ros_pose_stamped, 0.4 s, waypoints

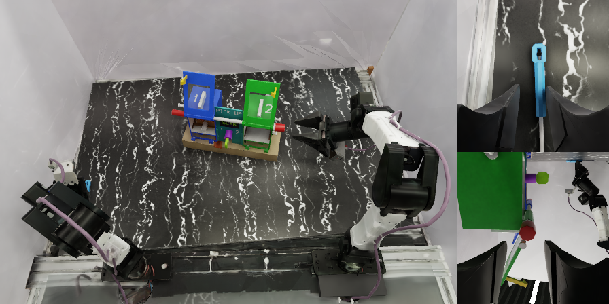R 341 -182 195, 19 84 -51, -98 20 -3, 47. L 234 515 24, 76 12 -64, 14 -99 -2, 30. Camera -184 18 967, 51 1 -86, -2 -100 -3
right_pose: {position: {x: 0.3411, y: -0.1821, z: 0.1947}, orientation: {x: -0.554, y: 0.669, z: 0.304, w: 0.392}}
right_gripper: {position: 0.0466}
left_pose: {position: {x: 0.2344, y: 0.5149, z: 0.0244}, orientation: {x: -0.902, y: -0.059, z: -0.425, w: 0.037}}
left_gripper: {position: 0.0302}

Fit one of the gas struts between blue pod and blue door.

right_pose: {position: {x: 0.3407, y: -0.1816, z: 0.1952}, orientation: {x: -0.549, y: 0.673, z: 0.301, w: 0.393}}
right_gripper: {position: 0.0464}
left_pose: {position: {x: 0.2349, y: 0.5068, z: 0.0146}, orientation: {x: -0.904, y: -0.061, z: -0.423, w: 0.027}}
left_gripper: {position: 0.0307}
